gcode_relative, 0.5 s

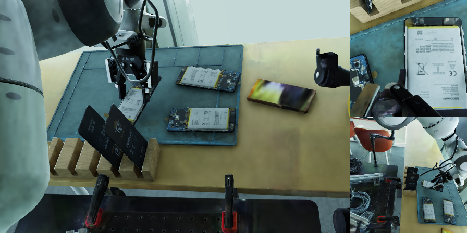R 590 141 46, -52 3 -86, 28 95 -14, 72. Camera -4 -198 714, 61 25 -75, 17 -97 -19

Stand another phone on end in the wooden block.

G91 G1 X-17.3 Y34.3 Z42.5 A-14.7 B-7.4 C-11.9 S31.2
